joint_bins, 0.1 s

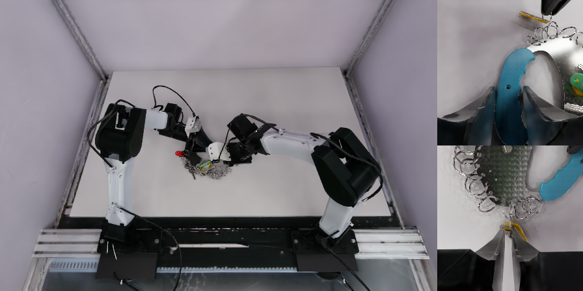R joints 41 104 63 -27 -18 -60, 277 -36 43, 7 47 -88, 96 21 19, 3. L joints -14 132 77 -29 76 80, 354 62 20, -20 -95 -22, -98 19 5, 28. Camera -115 -1 853, 49 3 -87, 0 -100 -3

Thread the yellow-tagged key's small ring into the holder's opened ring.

129 128 128 128 128 129 0 128 128 128 128 128 128 0
